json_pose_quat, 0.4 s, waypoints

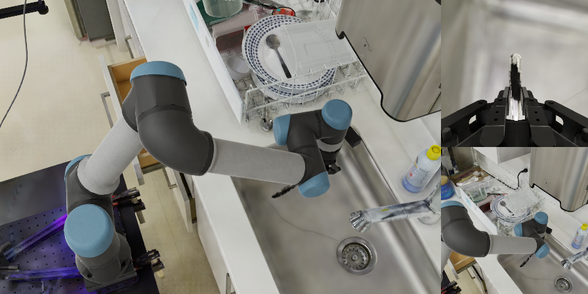R 668 28 -4, 0 1 -100, 20 -98 -1, 15. Camera 132 -587 1419, 17 47 -86, 94 -34 0
{"arm": {"position": [0.668, 0.028, -0.004], "rotation": [0.004, -0.995, -0.101, -0.002], "gripper": 0.015}}

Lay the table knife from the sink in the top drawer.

{"arm": {"position": [0.616, 0.037, 0.058], "rotation": [0.003, -0.999, -0.035, -0.003], "gripper": 0.000}}
